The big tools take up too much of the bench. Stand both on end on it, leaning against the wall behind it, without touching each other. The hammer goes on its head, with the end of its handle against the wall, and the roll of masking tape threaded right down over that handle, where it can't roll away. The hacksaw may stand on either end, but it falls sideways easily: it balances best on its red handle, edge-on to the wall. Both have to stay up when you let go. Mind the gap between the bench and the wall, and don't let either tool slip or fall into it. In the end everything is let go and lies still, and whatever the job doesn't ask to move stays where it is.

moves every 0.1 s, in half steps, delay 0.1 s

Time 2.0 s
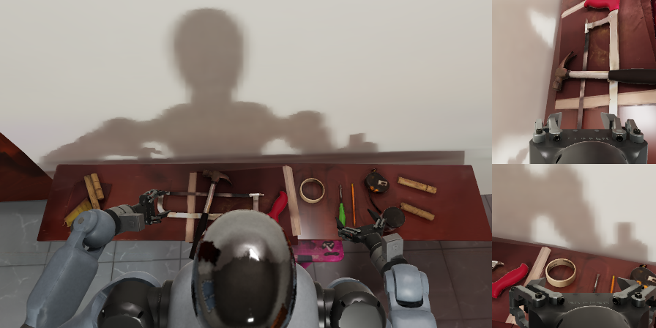C566 R587778338479558579597499526103e595723189 L444792349546574549504554416060e380729227

R489522517 L525514517505532522500
R482536527504500502500 L527512516505532522500
R478546533 L527510518505532522500
R478550533504500502500e530528534 L527512516505534522500
R480544533e528526534 L525510519505534522500
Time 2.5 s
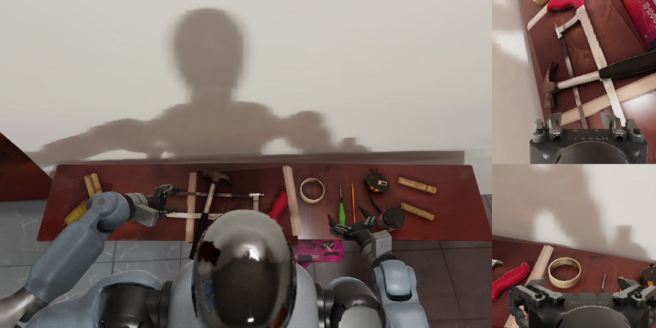C566 R582786344478556580596499527103e598728193 L452795353544581539469555422060e372725247

R482546527502498502500 L525510519505532522500
R484540529 L529508520505532520500
R487540525502500502500 L531508520505532520500
R487536525 L529508522507532520500
R491534521502502500500 L529508520505532520500
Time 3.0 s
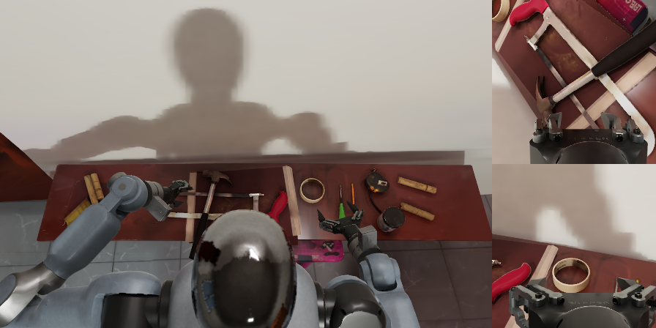C566 R576796351476554581596500528103e602736201 L458798357538587530437548439060e375733263

R491530521 L529510518505532520500
R491530519502502502500 L529510520505532520500
R493528518 L527512518505532522500
R495526514502500500500 L527510520505532522500e520504569
R495524514 L529508516505532520500e516492569
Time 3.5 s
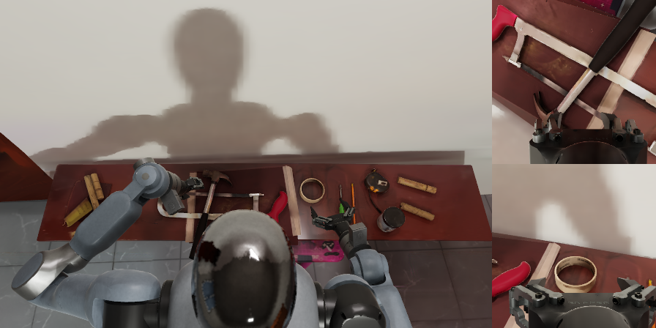C566 R572803356475552582596500529103e601742206 L465801361528593525414536463060e382742278

R497524512 L523508519505532522500
R499522512502502500500 L525510517505532522500
R499520512 L525510517505532520500e520488563
R500518508 L521508513505528518500e509474560
R504510506 L511504511505518514500
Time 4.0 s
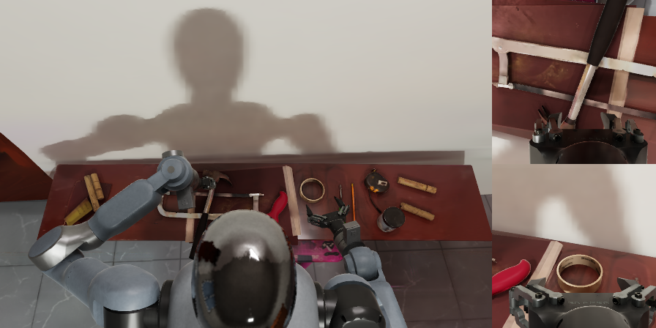C566 R570808359475551582596500529103e600746209 L472803365517596522402520491060e387741293

R504510504502502502500 L510504507503518512500
R504510504 L508506508503520512500e506474540
R504514502 L511504509503518512500e505466546
R504508504 L502502508503512510500
R504508504 L504502506503516512500
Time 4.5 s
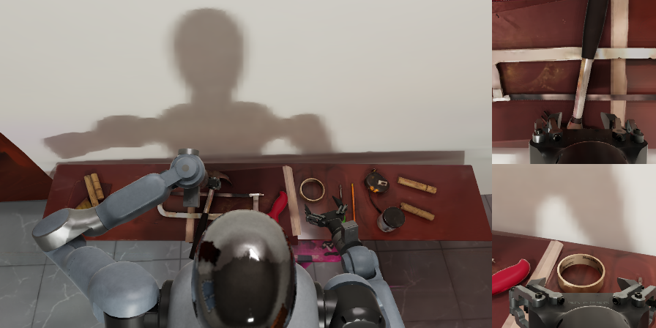C566 R569810361474550583596500529103e599748211 L475804367511597523401509508060e389736303

R504510504 L506504506503520514500e508472538
R504510504 L510502507503520514500e509462544
R506506502 L502498508502512508500
R508504500
R508504498
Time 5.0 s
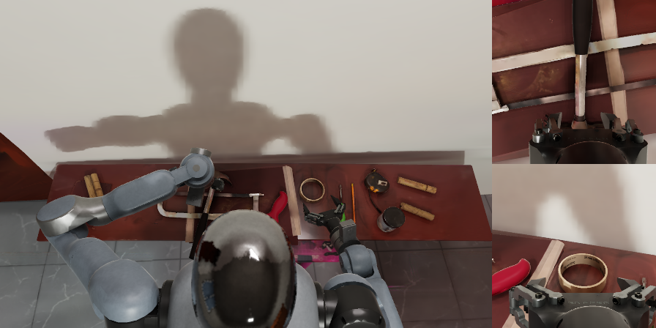C566 R568811362474550583596501529103e599749212 L476805368505597523402500521060e391731310

R508502498
R508502500
R508502500
R506502498
R504500498
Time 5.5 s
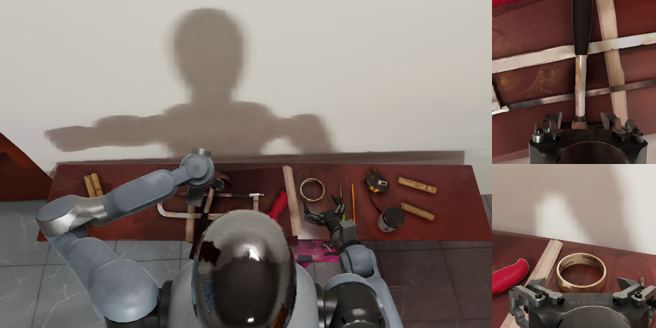C566 R569812362475550583596500529103e599749212 L476805368505597523402500522060e391731310

hold
hold
hold
R497510518 L500528508
R492520533 L503552514
R494516526 L502544504
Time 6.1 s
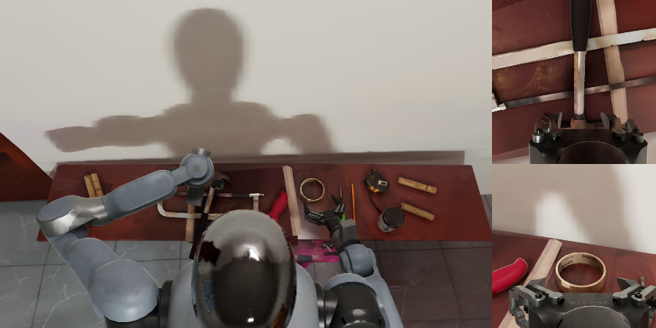C566 R568813364475550583596500528103e599750213 L476808370505597524402500522060e391731310

R493514520 L504536504e503478520
R493516522 L507534510e503470526
R493514524 L499534510
R495512518 L502526508
R495510516 L504514502
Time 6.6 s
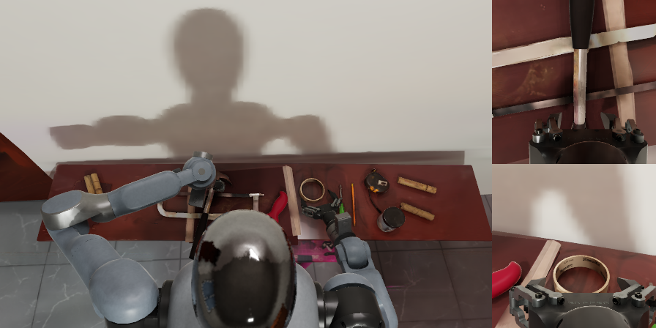C566 R567816369475549583596500528103e598755219 L476817371505597524402500522060e393730313

R495510516 L504506498e499476516
R497510514 L504502498e499468520
R497510512
R497508512
R497506512
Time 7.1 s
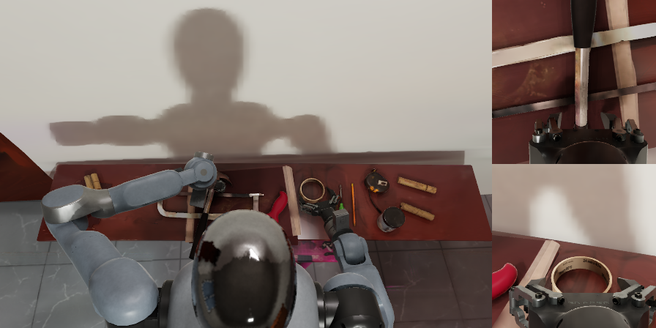C566 R566818373475550583596500528103e597757222 L477818371505597524402500522060e393726316

R497508512 Le499478512
R496506508 Le499474514
R498504502 L498498504
hold
hold
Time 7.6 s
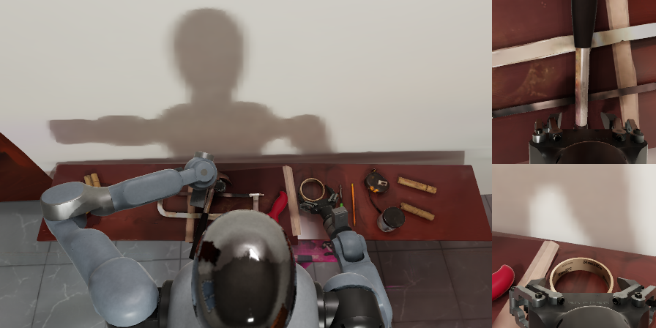C566 R566819375475550583596500528103e597758224 L477818371505597524402500522060e393724317

hold
hold
hold
hold
R500500502500500500472 L500500500500500500460
R500500502500500500472 L500500500500500500460
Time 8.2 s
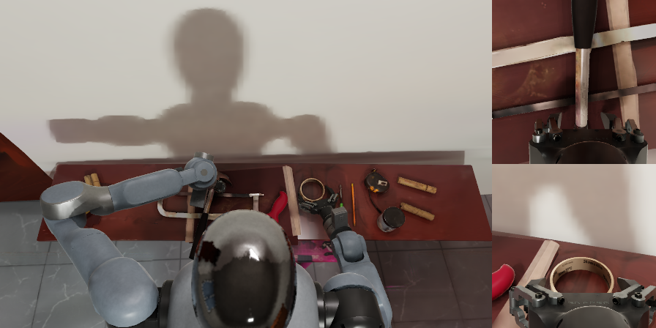C566 R566819375475550583596500528100e597758224 L477818371505597523402500522055e393724317

R500498500500500500479 L500500500500500500460
R498500500500500500489 L500500500500500500470
R500500500500500500489 L500500500500500500481
R500500500500500500489 L500500500500500500483
L500500500500500500483
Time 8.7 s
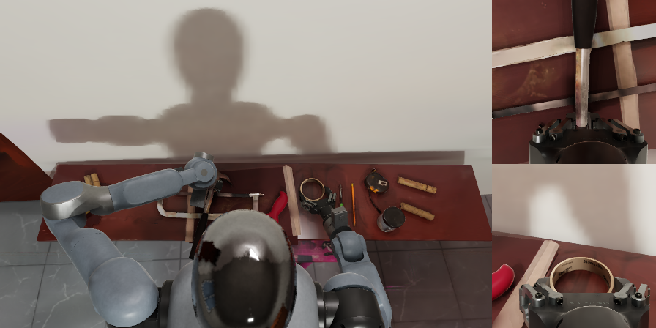C566 R566819375475550583596500528087e597758224 L477818371505597523402500522018e393723317

L500500500500500500483
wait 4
R500476500 L496484500500496496490
R500452500 L492468500500490492490
R488432505504498500490 L490458505501486486490
R476428505504494500490 L499454510501484482490
R470426506502494502490 L496458508501482480490
R484452505 L502472506501490488490
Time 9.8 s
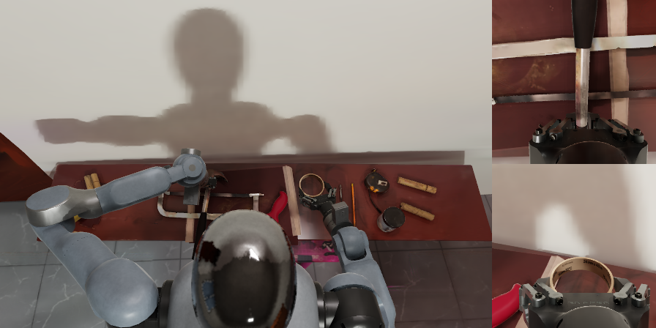C566 R562808375473550583595500530087e599757224 L474812371512597522401510510018e387721312

R470460506504494502490 L498478504501490488490
R456458509502490502490 L498476502499486484490
R443444511504488502490 L490472507499482482490
R463460510504492500490 L498478506501488488490
R462464508502492502490e521496523 L498480504501490488490
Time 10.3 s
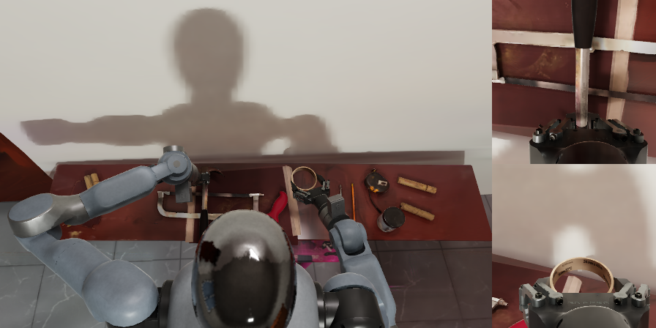C566 R553797376467548582593501537087e600757226 L471808372520595523402522497018e381718306

R454458509502490502490e526496531 L496478502499486482490
R443444511504488502490 L488478507501482482490
R462464508502492502490 L496484506501488488490
R462462508502492502490 L500484502499490488490
R452458507502490500490e522498537 L498480504499486482490
